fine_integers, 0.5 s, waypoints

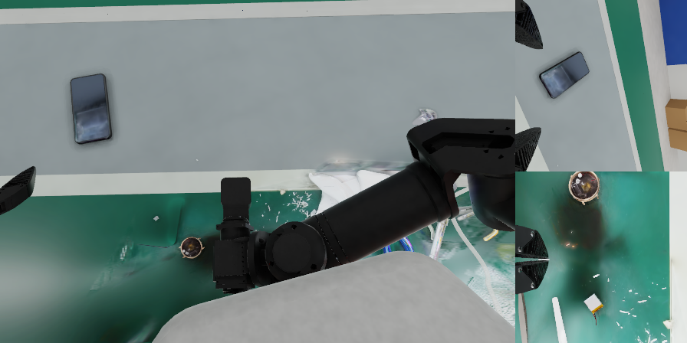R 206 59 38, 0 0 -100, 2 -100 0, 1. L 383 438 207, 76 -31 -57, -38 -93 1, 92. Camera 153 28 851, 30 0 -95, 0 -100 0
20594,5892,3771,31391,376,40,72,38321,43750,20744,25831,-5028,13485,9240

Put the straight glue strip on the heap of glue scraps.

30263,-2445,4256,31122,3790,51,0,38322,43750,20744,25831,-5028,13485,9240
